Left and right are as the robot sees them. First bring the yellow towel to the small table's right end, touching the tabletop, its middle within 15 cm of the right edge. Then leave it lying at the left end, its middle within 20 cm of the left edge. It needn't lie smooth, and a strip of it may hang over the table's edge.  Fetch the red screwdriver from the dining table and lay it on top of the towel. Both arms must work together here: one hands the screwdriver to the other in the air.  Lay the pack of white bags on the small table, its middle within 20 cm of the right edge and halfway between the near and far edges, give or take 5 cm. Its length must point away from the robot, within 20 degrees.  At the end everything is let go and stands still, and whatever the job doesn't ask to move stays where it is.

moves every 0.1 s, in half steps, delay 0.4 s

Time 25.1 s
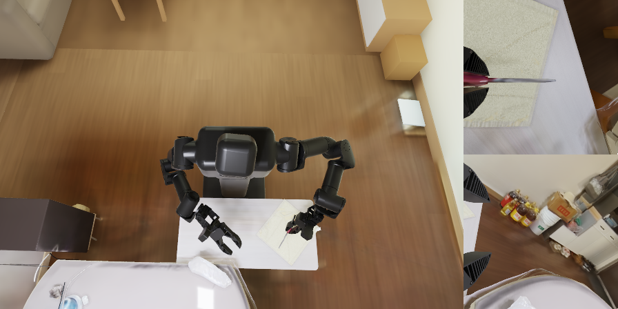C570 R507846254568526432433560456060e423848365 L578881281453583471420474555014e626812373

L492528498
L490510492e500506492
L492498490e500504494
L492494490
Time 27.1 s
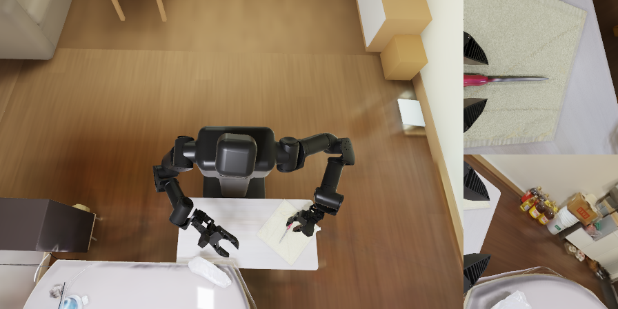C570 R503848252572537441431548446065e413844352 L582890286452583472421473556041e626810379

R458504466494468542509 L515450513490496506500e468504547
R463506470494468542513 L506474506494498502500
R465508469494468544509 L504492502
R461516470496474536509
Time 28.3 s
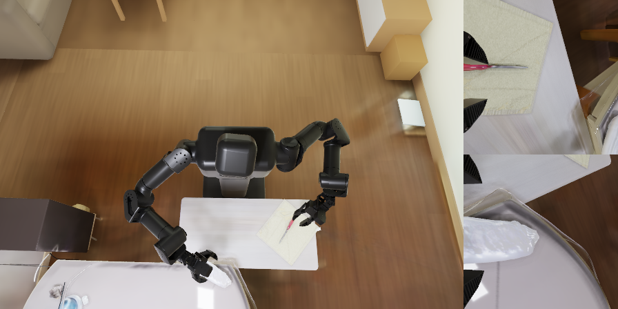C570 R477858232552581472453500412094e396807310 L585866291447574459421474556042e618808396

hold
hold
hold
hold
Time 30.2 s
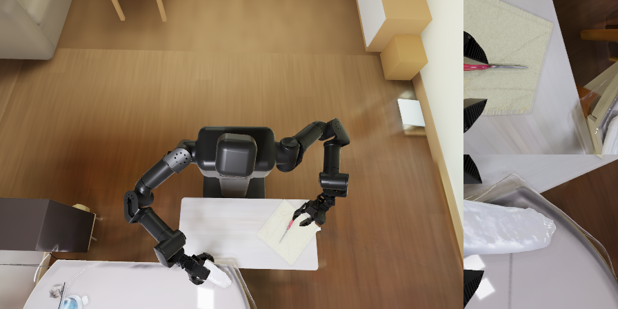C570 R474866230550582474453500412094e396808311 L585866291447574459421474556042e618808396

R500512500
R500516500
R500512500
R500512502
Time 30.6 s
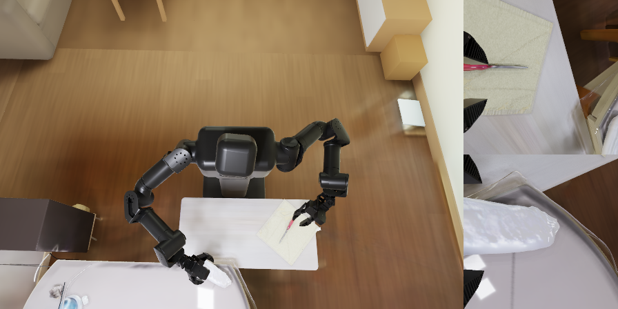C570 R473868230550582474453500412094e396808311 L585866291447574459421474556042e618808396

R500512500
R500514500
R500512500
R500512502
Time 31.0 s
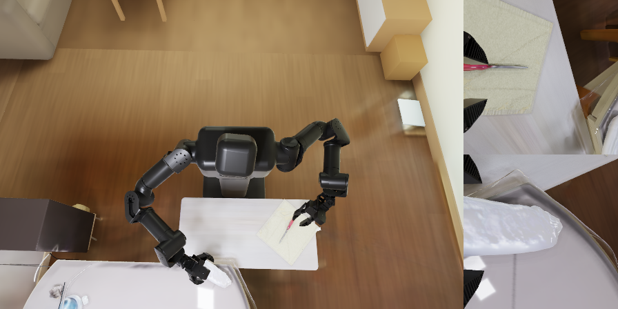C570 R473870230550583474453500412094e396809311 L585866291447574459421474556042e618808396

R500512502
R500514500
R500510500
R500508502
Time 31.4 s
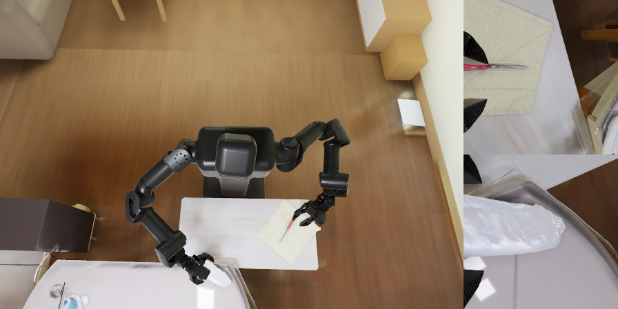C570 R473872230550582474453500412094e396810311 L585866291447574459421474556042e618808396

R500508500
R500506500500500500460
R500504500500500500460
R500502500500500500460
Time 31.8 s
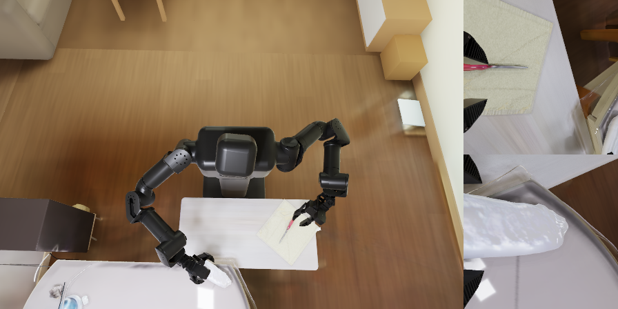C570 R473874230550583474453500412094e397810312 L585866291447574459421474556042e618808396

R500502502500500500460
R498506504500500500460
R498506504500500500460
R498504504500500500460
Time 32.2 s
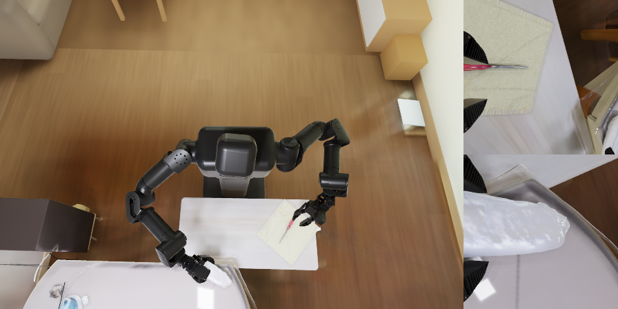C570 R473874229550582474453500412075e397810312 L585866291447574459421474556042e618808396

R498504504
R498504504
R498504504
R498504502
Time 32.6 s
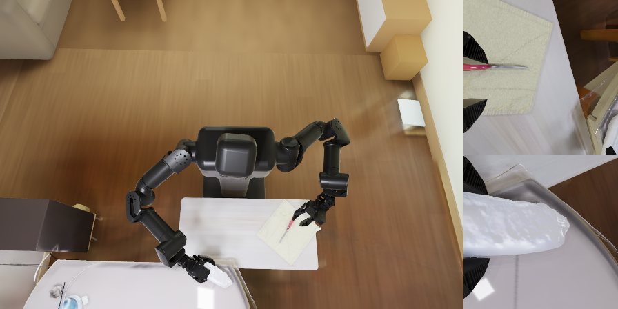C570 R473874229550582473453500412072e396810312 L585866291447574459421474556042e618808396

R498504502
R500504502
R500504502
R498504502
R498482506500500498490
R498462510500500494490
R495438518496500490490
R493424524491500488490
R487444535494522494490
R488466539496542498490
R488480557498550498490
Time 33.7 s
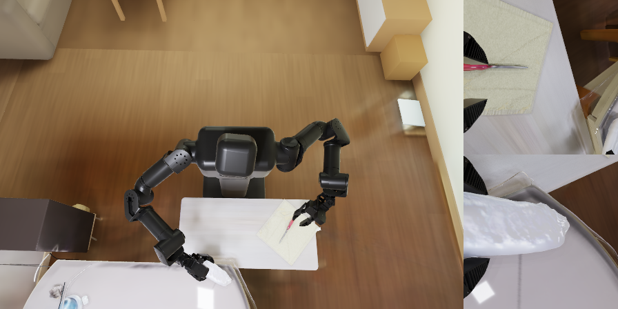C570 R473871232552581474453502412072e394810314 L585866291447574459421474556042e618808396

R485482563496554498490e513578570
R481488573496558498490e515576579
R477490577498562496490e508562590
R472496583498566498490e504550598
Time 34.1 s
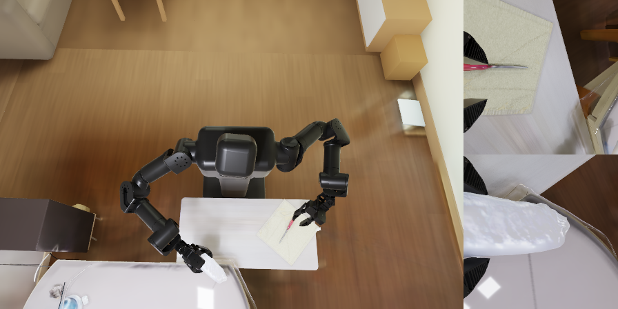C570 R469863240547579462436501423072e390811323 L585866291447574459421474556042e618808396

R470500587500568498490e508544602
R478508583502566498490e520544595
R487514571502558498490
R489526563500546498490
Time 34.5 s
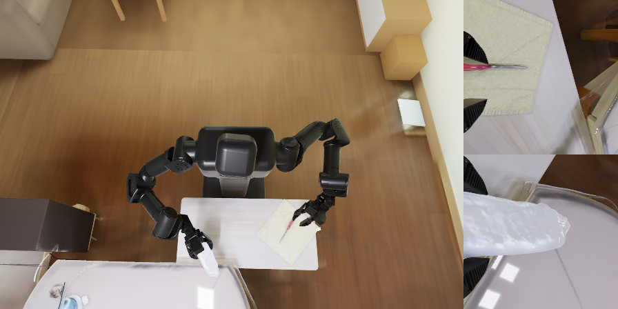C570 R465862252530578445412500452072e392823336 L585866291447574459421474556042e618808396

R489538565502536496490
R488566559506518498490
R492590548508504498490
R489600534508502500490
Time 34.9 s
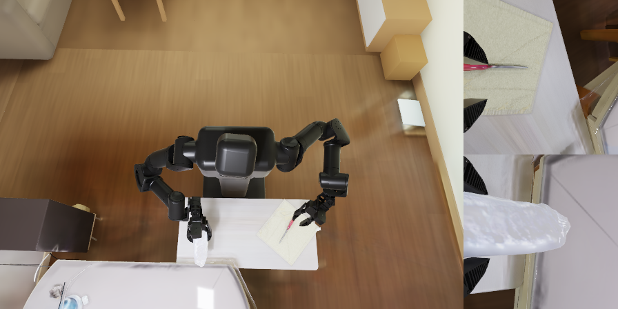C570 R460865267502578438400499495072e396832354 L585866291447574459421474556042e618808396

R489598524508502500490
R495572514
R494548508
R498530500
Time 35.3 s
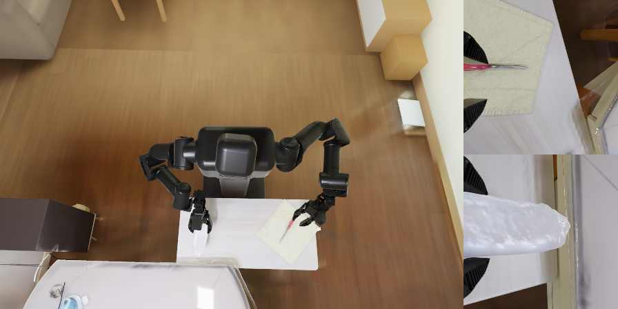C570 R458880277497580441400501506072e399834369 L585866291447574459421474556042e618808396

R500526496
R500512494
R500500494
R498498496
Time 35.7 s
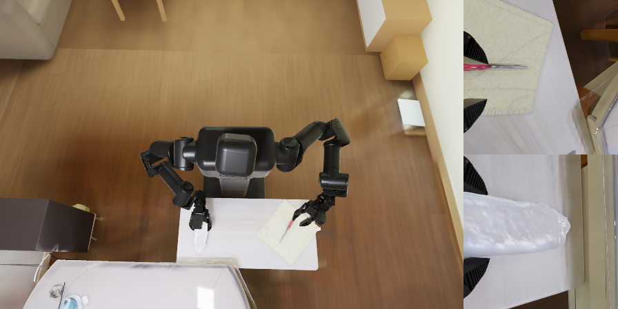C570 R457894281497582443400500507072e400833374 L585866291447574459421474556042e618808396

R498498496
R498498496
R498498496
R498498496
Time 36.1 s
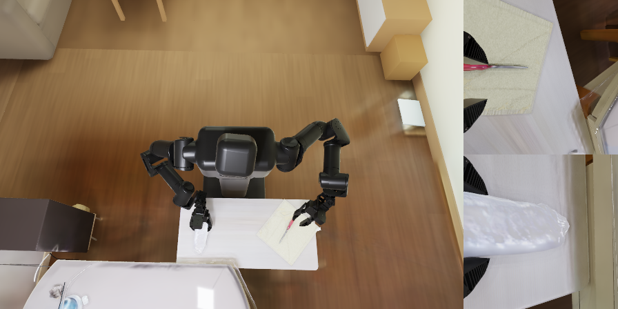C570 R457896281497582443400501507072e400834374 L585866291447574459421474556042e618808396

R498498496
R498500496
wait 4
R500500500502500500523
R500500500502500500523
R500498500500500500521
R502498500500500500511
hold
hold
hold
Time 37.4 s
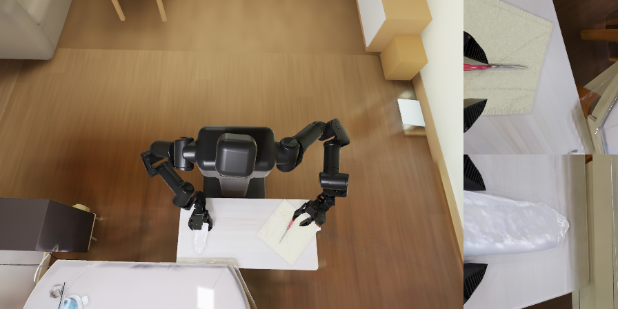C570 R456896280496582443400501507087e400834374 L585866291447574459421474556042e618808396

hold
R502480500498500500500
R502462500496500500500
R500434502492500500500
R498416506488500501500
R499406512486498501500
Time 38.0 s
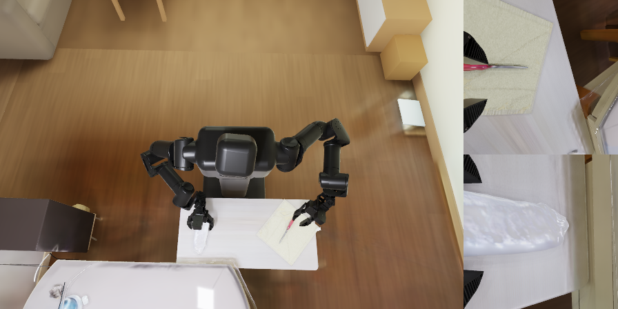C570 R457895280496582443400501507095e400833374 L585866291447574459421474556042e618808396

R501408518486500501500
R501430514488500501500e495486524
R501450512492500500500e501492522
R498474506
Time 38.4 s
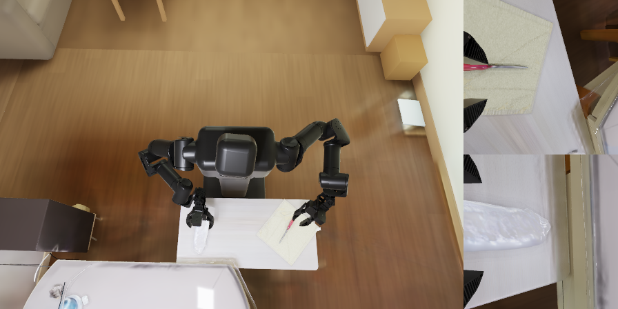C570 R457882281496579438400501507095e398831375 L585866291447574459421474556042e618808396

R500492502
hold
hold
hold
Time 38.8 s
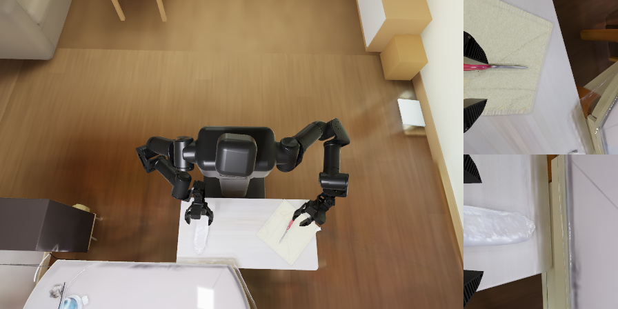C570 R457868284496574433400501507095e396828378 L585866291447574459421474556042e618808396

hold
hold
hold
hold
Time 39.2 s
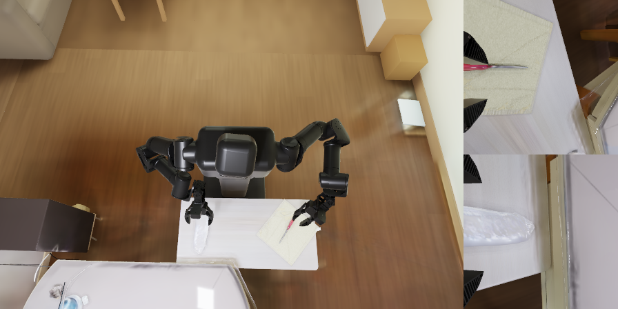C570 R457868284496574433400501507095e396828379 L585866291447574459421474556042e618808396

hold
hold
hold
hold
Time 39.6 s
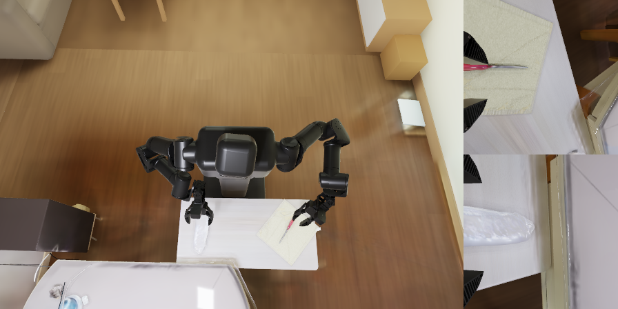C570 R457868284496574433400501507095e396828379 L585866291447574459421474556042e618808396

hold
hold
hold
hold
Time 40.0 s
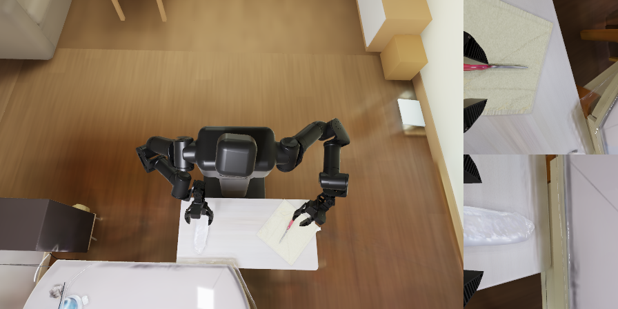C570 R457868284496574433400501507095e396828379 L585866291447574459421474556042e618808396

done
